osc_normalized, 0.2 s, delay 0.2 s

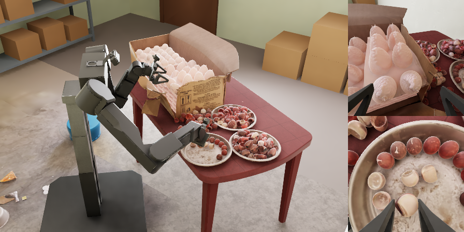R 500 -118 48, 28 38 -88, 75 -66 -5, 34. L 360 240 264, 93 1 -37, 0 -100 -1, 99. Camera 172 -1542 1217, 11 82 -56, 99 -13 0

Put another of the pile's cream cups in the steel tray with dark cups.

[0.001, -0.001, 0.004, -0.001, 0.006, -0.005, 0.07, 0.000, 0.000, 0.000, 0.000, 0.000, 0.000, -0.99]
